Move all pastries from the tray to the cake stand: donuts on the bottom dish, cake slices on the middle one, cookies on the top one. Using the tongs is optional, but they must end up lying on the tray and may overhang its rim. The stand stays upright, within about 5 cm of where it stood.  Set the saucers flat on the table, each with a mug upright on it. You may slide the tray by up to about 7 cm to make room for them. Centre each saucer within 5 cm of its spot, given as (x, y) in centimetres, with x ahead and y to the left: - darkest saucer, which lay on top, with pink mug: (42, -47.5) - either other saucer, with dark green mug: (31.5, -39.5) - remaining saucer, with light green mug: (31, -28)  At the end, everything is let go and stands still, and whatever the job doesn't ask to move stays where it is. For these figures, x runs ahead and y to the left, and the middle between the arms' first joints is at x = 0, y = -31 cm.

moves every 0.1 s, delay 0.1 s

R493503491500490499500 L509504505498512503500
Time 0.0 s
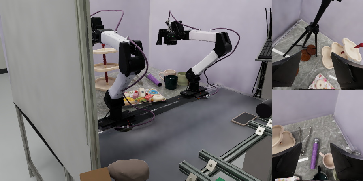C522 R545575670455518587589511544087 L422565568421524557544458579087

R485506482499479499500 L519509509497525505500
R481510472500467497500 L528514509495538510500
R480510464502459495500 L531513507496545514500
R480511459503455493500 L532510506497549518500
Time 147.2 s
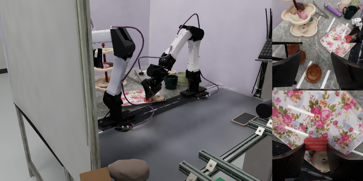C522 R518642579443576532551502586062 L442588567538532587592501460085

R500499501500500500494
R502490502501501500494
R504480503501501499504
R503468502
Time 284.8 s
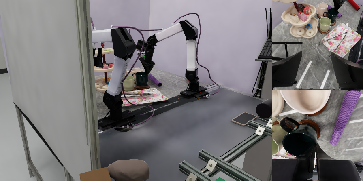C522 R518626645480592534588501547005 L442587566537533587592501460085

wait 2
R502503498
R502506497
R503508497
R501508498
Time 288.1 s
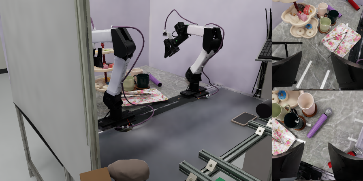C522 R555595657430562535550508586077 L442587566537533587592501460085

R520470506514475513506
R509476503511481511506
R505482500507486510500
R499484498505490508500
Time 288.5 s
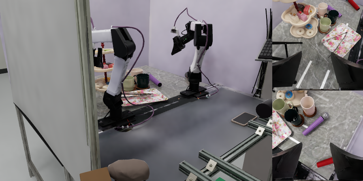C522 R565590662420553528535504594086 L442587566537533587592501460085

R497486497504493507500
R495489497503494506500
R496490498503496505500
R496490499503497505500
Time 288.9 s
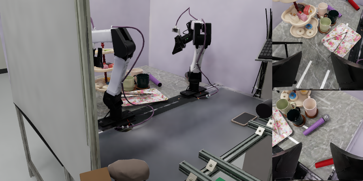C522 R565588661417550525530503595087 L442587566537533587592501460085

R496490501502497505500
R497491501502498504500
R498493501501498503500
R499498500
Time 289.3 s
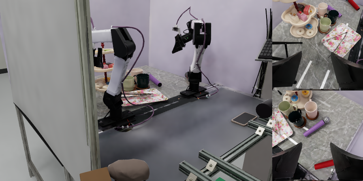C522 R564586661415547524528502596087 L442587566537533587592501460085

hold
hold
hold
hold
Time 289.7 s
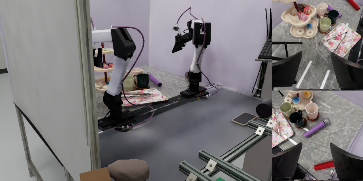C522 R564586661414546523527502596087 L442587566537533587592501460085

hold
hold
hold
hold
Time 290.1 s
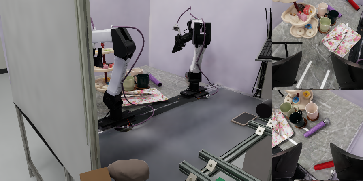C522 R564586661414546523527502596087 L442587566537533587592501460085

hold
hold
hold
hold
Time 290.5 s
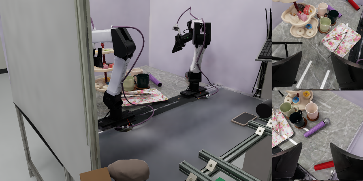C522 R564586661414546523527502596087 L442587566537533587592501460085

hold
hold
hold
hold
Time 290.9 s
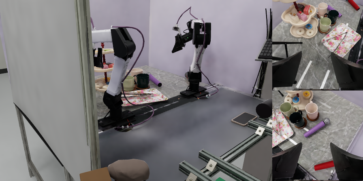C522 R564586661414546523527502596087 L442587566537533587592501460085

done
